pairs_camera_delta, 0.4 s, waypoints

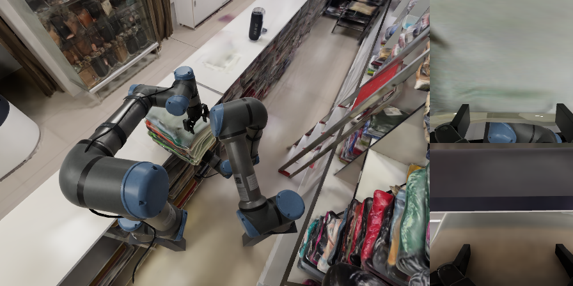R -158 -7 1190, -80 -60 2, -55 71 -45, 88. L -78 -77 995, 12 61 79, 63 -66 41, 88. Camera 1326, 0 -53 -85

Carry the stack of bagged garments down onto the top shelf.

R: position x=+28 y=-7 z=+4 rotation rx=+0.0 ry=+0.0 rz=+0.1 | L: position x=+28 y=-6 z=+5 rotation rx=+0.5 ry=-0.4 rz=-0.2 grip=-1
